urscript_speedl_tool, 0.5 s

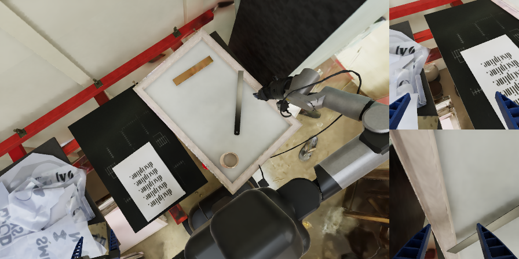R 305 1024 355, -21 94 27, -79 -1 -61, 56. L -345 864 -249, -19 57 80, 97 1 23, 102. Camera 1088, 0 99 16, 100 0 0

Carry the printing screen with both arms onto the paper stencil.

speedl(in_tool([-0.008, -0.027, 0.004, -0.03, 0.00, -0.12]), a=5) # right
rq_move(112) # right
speedl(in_tool([0.000, 0.000, 0.000, 0.00, 0.00, 0.00]), a=5) # left
rq_move(0) # left
